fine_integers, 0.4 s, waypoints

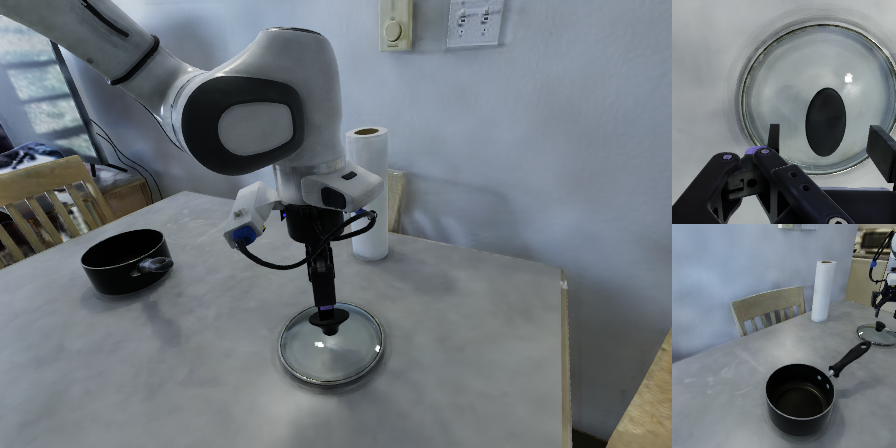R 584 -245 100, -2 -1 -100, 81 59 -2, 65. Camera 271 -469 428, 75 46 -47, 49 -87 -7
58357,-24464,10045,-14138,-27891,240,6511

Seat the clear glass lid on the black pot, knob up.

58936,-24466,5090,-14028,-28093,23,6568
